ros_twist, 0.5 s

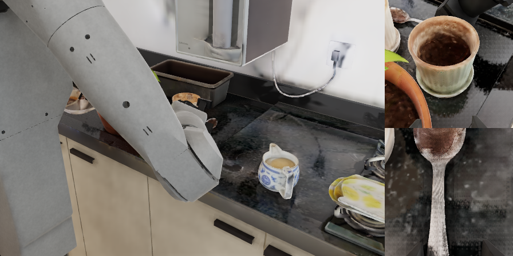R 527 -187 13, 67 20 -71, 20 -98 -8, 40. L 359 24 160, 48 -72 -50, -83 -56 -1, 33. Camera -400 -844 660, 71 53 -47, 60 -80 0

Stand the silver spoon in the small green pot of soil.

right_twist: {linear: {x: 0.003, y: 0.001, z: 0.002}, angular: {x: 0.00, y: -0.01, z: 0.00}}
right_gripper: {position: 0.000}
left_twist: {linear: {x: 0.000, y: 0.000, z: 0.000}, angular: {x: 0.00, y: 0.00, z: 0.00}}
left_gripper: {position: 0.034}
